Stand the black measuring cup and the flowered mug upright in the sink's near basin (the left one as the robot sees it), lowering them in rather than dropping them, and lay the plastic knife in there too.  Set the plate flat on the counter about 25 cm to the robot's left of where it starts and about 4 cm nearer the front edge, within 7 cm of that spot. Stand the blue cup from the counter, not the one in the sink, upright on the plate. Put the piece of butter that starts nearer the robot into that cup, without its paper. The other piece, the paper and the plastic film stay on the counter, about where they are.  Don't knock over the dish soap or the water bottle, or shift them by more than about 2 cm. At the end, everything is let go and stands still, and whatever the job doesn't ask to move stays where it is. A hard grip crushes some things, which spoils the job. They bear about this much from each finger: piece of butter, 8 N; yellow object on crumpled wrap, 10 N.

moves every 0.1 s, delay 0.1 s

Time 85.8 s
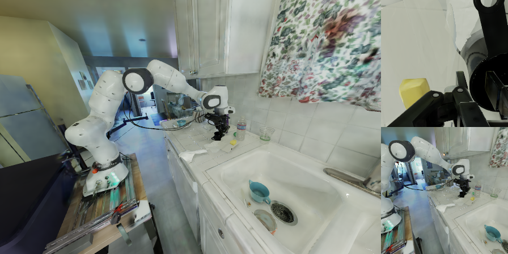C522 R552597430510599507452499588026e437494393

R506512501
R505505500
R504500500500501498474
R503499500500501498474
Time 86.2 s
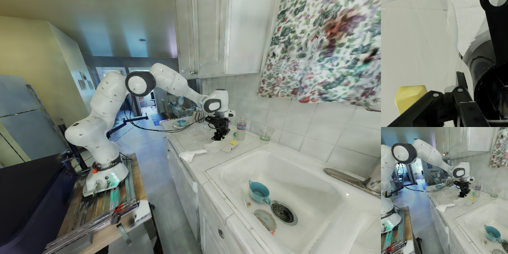C522 R553600431510599507452499588023e438496393

R503499499500501498477
R501500499499501499488
R500500499499500499495
R500500499499500499495
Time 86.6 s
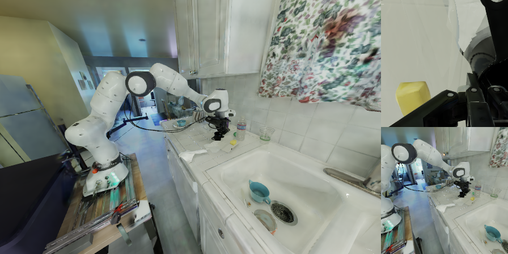C522 R554600431511599507452499588005e438496393

R499500499499500499495
R499501498
R498501498
R498501498
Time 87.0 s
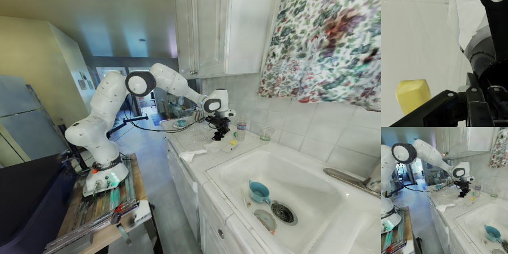C522 R554600431512599507452499587005e438496393

R498501498
R498494498
R498488498
R497470497
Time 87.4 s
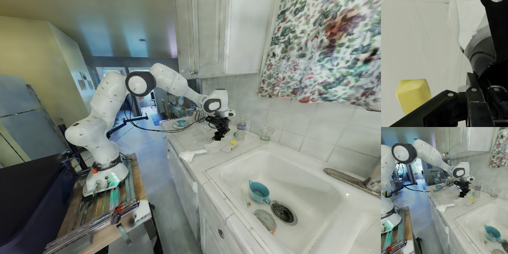C522 R555600431512599506452500588005e438496393

R496452497
R489443488
R481442478500498503495
R484459461500487503495
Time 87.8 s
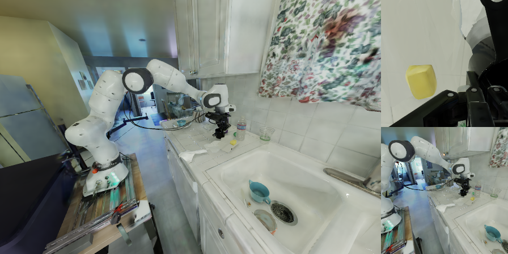C522 R555588429514599506452502588005e435492391

R490477448500475504495
R498493436501462504495
R504502432502454505495
R506504431504449505495
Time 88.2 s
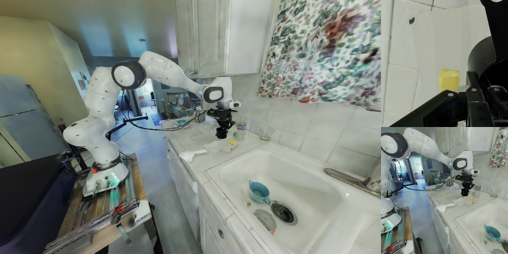C522 R555583412512599505433505574005e433489386

R509503434505446504495
R512501436506445504495
R515500438506445503495
R517499437506445503495
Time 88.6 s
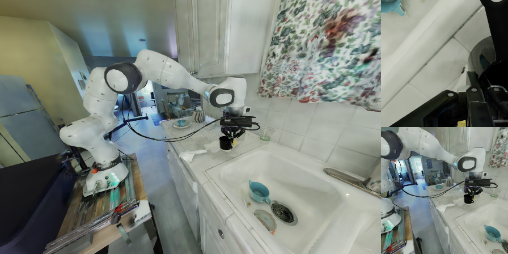C522 R556586384504600508403501524005e437493374

R518500435505445502495
R519502434505445502495
R519504433505445502495
R517517445506452502495
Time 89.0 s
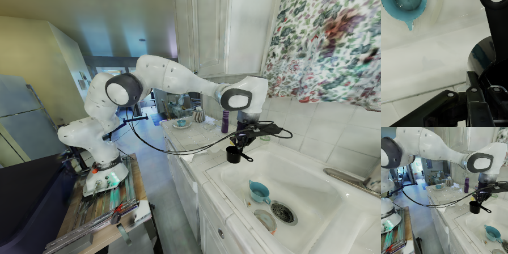C522 R559587362495600507405498469005e443504365

R514529456506459501495
R508548480507472501495
R502560499506482500495
R498565513506490500495
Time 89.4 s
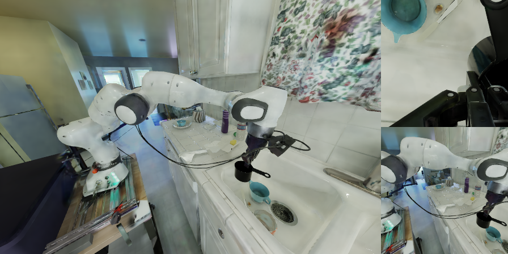C522 R560598351491599506419496442005e448516361

R496566520505494499495
R494564520505496499495
R494561517505497499495
R496557512504498499495
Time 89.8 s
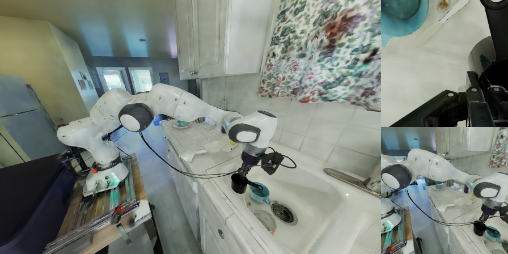C522 R559621354490599507422497438005e450522360

R499555509504498499495
R502546506504499499495
R504539504504499499495
R507527503503499499495
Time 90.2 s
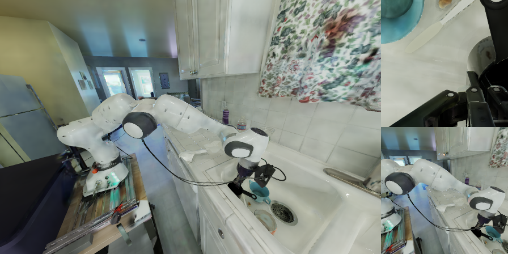C522 R556641357489599508423497437005e452529360

R509519502503499498495
R511515502503499498495
R510514501503499498495
R510513501503499498495
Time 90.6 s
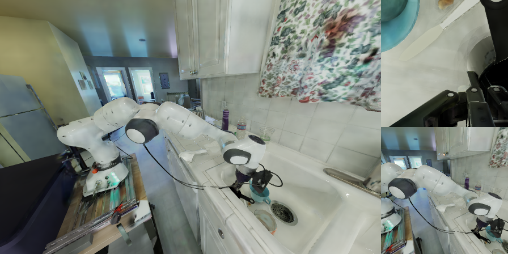C522 R556647357489599508423497437005e452534360

R510513500503499498495
R510508500503499498495
R510503500503499498495
R509499500502499498495
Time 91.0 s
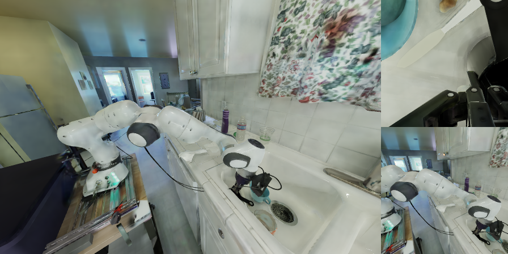C522 R556652357490599509422497437005e453538360

R509497500502499498495
R508496500502499499495
R507497501
R504498501
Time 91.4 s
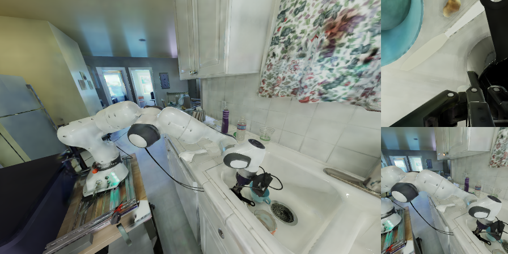C522 R558651357491599508423498437005e453539360

R500499503
R498499504
R498499504
R498498503
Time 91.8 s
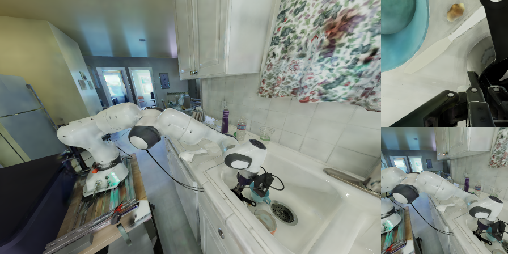C522 R558651357491599509423499436005e453541360

R499499502
hold
hold
hold
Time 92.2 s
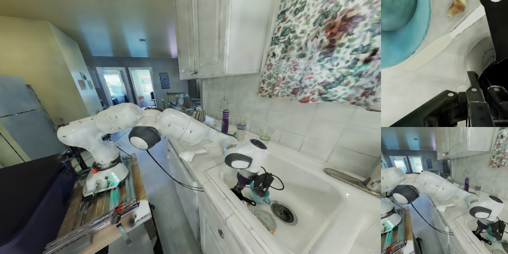C522 R558651357491599510423499437005e453541361

hold
R499502500
R499504500
R499503500500500500521
R500503499500500500521
R501501499500500499521
R501500499500500499517
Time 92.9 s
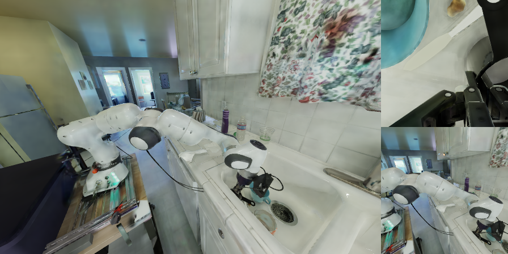C522 R558652357490599510423499437019e453541361

R501500499500500499507
hold
hold
hold
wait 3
